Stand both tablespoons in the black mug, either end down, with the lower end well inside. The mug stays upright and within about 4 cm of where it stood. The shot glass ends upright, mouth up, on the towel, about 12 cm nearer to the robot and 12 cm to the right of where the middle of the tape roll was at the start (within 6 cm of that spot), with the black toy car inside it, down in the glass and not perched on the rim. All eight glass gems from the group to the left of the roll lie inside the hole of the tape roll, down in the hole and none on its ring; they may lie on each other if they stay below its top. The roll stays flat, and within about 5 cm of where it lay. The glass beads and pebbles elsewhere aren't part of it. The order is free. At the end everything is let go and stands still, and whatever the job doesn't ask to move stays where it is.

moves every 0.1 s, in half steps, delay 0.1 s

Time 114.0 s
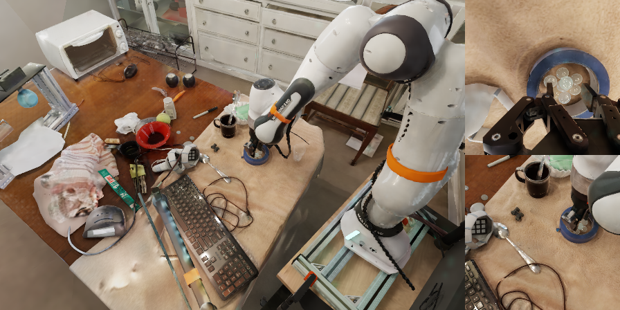C552 R524718417499600501432500426040e584565368

R474432499512494514500
R450434503514494514500
R446452503512494514500
R430474504512496512500
R416492508510496512500
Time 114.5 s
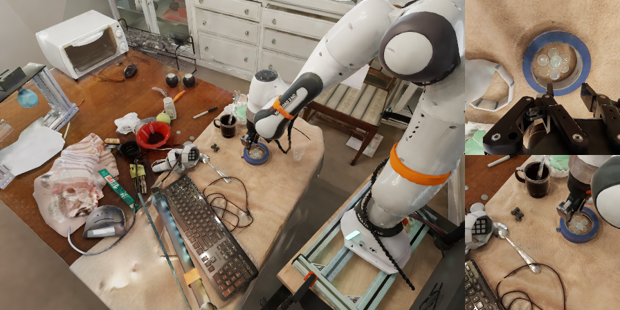C552 R518707418493600506435500424040e588562363

R400500512510498512500
R418508514508500510500
R410514518508500510500
R405518522510500510500
R391518525512498512500
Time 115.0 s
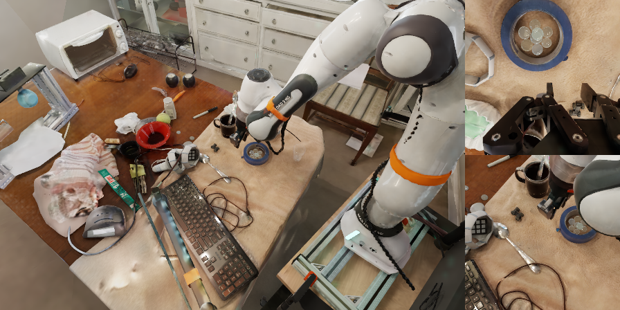C552 R506704418486598510437499422040e585563363

R413520522510500508500
R411532522510500510500
R407540524510500510500
R407544526512498510500
R423560522514498512500
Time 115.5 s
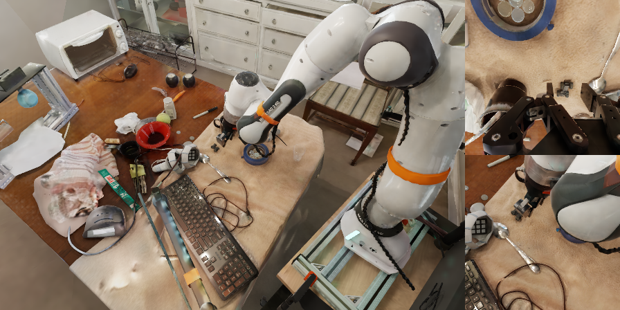C552 R491705419479597515439499421040e578567366

R444570519514498514500
R464566515512498512500
R476560513508500508500
R482552512506500504500
R482544510
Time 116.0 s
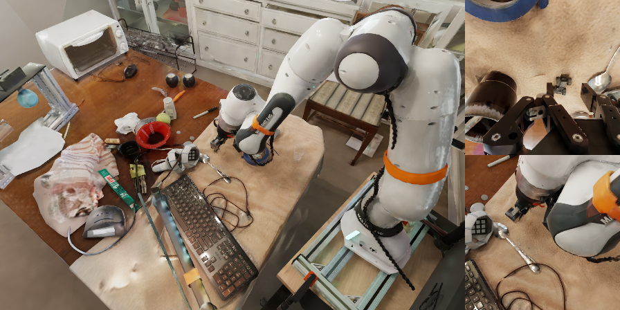C552 R486713421473594519441500420040e571572369

R482542508
R482536508
R482536508
R484536508
R484536508
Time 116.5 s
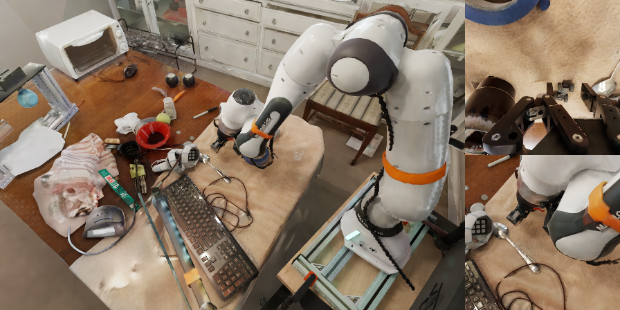C552 R486716421473594520441500419040e568575370

R484536508
R484534506
R484534506
R484528506
R484526506
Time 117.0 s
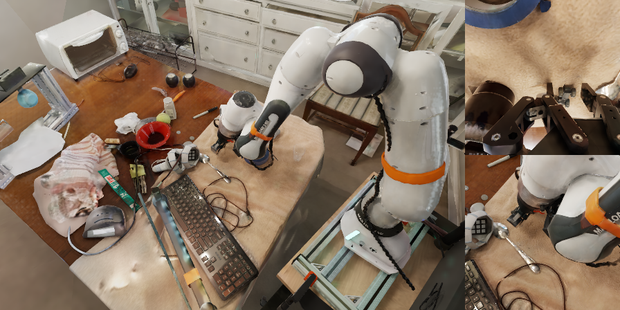C552 R486718421473594520441500419040e567576370

R484522508
R484520508
R484520508
R486520506
R488520504
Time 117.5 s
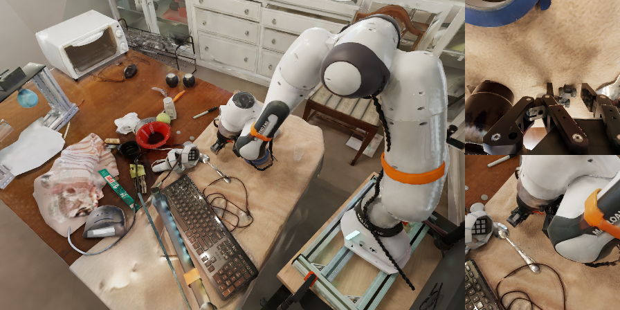C552 R485719422473594521441500419040e566577370

R490518504
R490518504
R490518504
R490518502
R490518502500500502460
